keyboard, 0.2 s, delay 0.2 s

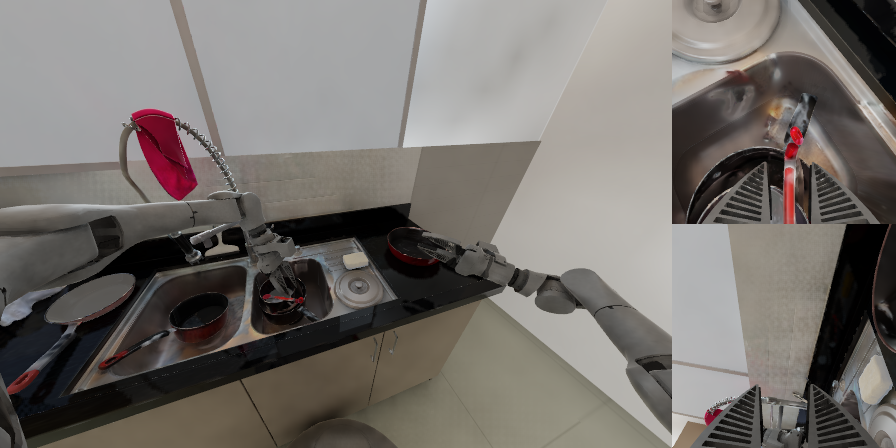R 310 379 539, -81 -9 58, 1 98 18, 44. L -167 548 474, 32 94 -12, -26 -4 -96, 39. Base. Camera 559, 0 50 87, 100 0 0

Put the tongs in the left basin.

L> d6 f12 w1 z2
